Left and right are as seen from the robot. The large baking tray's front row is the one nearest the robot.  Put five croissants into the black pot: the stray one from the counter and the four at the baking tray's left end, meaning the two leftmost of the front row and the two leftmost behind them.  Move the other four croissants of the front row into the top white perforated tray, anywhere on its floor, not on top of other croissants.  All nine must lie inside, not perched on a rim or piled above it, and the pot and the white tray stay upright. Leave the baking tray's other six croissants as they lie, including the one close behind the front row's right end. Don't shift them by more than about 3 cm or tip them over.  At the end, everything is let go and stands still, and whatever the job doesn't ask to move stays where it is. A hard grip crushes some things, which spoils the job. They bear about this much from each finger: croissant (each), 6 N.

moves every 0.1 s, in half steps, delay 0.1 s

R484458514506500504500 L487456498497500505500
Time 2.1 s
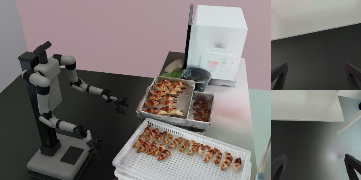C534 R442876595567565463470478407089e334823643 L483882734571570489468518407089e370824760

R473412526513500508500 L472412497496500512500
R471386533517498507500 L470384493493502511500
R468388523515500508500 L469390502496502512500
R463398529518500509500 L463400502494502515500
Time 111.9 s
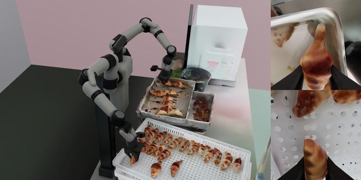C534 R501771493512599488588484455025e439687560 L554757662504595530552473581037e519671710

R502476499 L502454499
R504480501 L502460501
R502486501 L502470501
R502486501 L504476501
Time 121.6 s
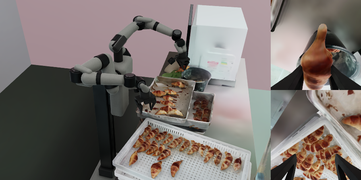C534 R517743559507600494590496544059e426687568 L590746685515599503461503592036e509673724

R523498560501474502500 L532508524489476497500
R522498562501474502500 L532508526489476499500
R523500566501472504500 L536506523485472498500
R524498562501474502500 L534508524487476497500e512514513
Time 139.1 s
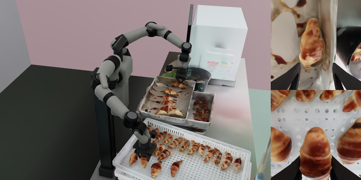C534 R513764487500600500589500454038e456690552 L581752654505596529531471590049e530675698

R498516499 L499516502
R496516499 L499516502
R497514497 L501516502
R495514497 L501514502
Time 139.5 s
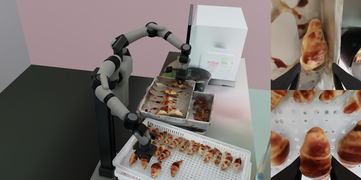C534 R514766487501600500589500454038e457690552 L581754654505596529531471590049e530675698

R498516499 L501514504
R498516499 L499516502
R498516499 L499516502
R495514497 L499516502
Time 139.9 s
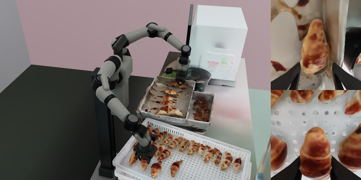C534 R514768487501600500589499454038e458691552 L581757655505596529531471590049e531676698

R495516497 L501516502
R495514497 L501514502
R496516499 L499516502
R496516499 L499518502
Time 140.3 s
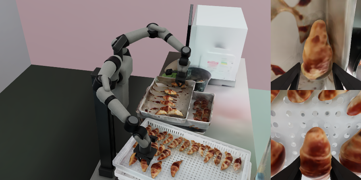C534 R514771487501600500589499454038e458691551 L581759654505596529531471591049e532677698

R496514499 L499518502
R495510497 L501510504
R495504497 L501506504
R495504497 L499504504
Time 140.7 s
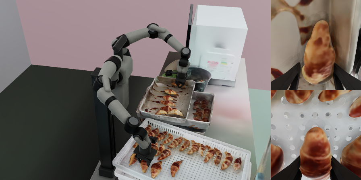C534 R514772487500600500589500454038e459692551 L581761654505596529531471591049e532677698

R496502499 L499504504
R496502499 L501504504
R496502499 L501504502
hold
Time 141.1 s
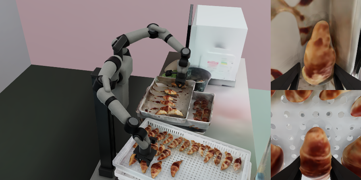C534 R514773486500600500589500454038e459692551 L581761655505596529531471591049e532678698

R500500500 L500500500
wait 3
R500498500500500500514 L499496504500500500493
R500498500500500500514 L500494508500498500493
R500498500500500500509 L500494506500500500490
